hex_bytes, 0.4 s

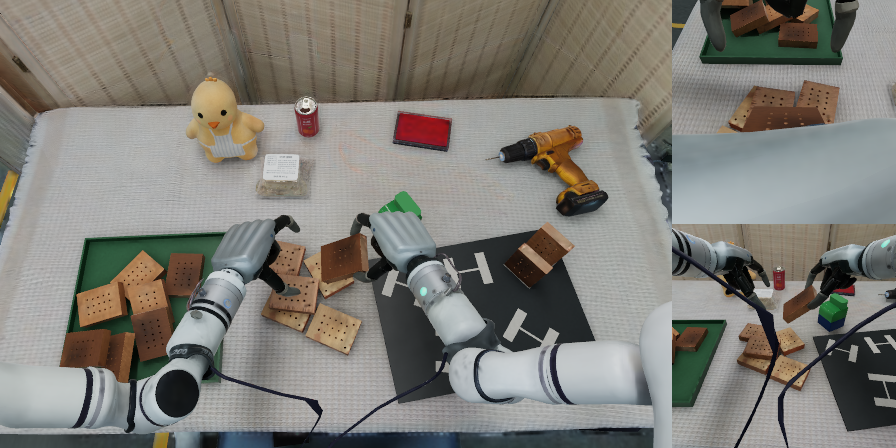R 21 732 272, -78 62 -4, -5 -1 100, 65, tips -21 85 135, -30 139 150, -37 81 95, -41 87 70, -53 92 57. L -87 721 260, 68 74 3, -2 -1 100, 97, tips 0 69 142, 11 156 147, 23 82 97, 37 84 82, 59 86 88. Camera 902, -2 91 41, 100 2 0

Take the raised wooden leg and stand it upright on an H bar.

60D83666E8385CC7A6CE5800800800800800800800800800800800800800800800A9471570F787953882003800800800800800800800800800800800800800800800
